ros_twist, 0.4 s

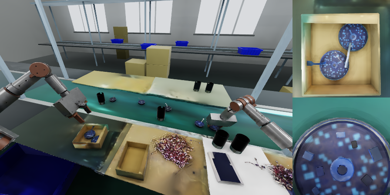R 759 -480 6, 42 -8 -91, -16 -99 1, 66. L 653 337 189, -3 -42 -91, -100 6 0, 71. Base. Camera 146 0 618, 85 0 -52, 0 -100 0

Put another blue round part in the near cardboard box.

right_twist: {linear: {x: -0.011, y: 0.012, z: 0.125}, angular: {x: -0.01, y: 0.02, z: 0.01}}
right_gripper: {position: 0.063}
left_twist: {linear: {x: 0.000, y: 0.000, z: 0.000}, angular: {x: 0.00, y: 0.00, z: 0.00}}
left_gripper: {position: 0.072}
cmd_vel: {linear: {x: 0.000, y: 0.000}, angular: {z: 0.000}}
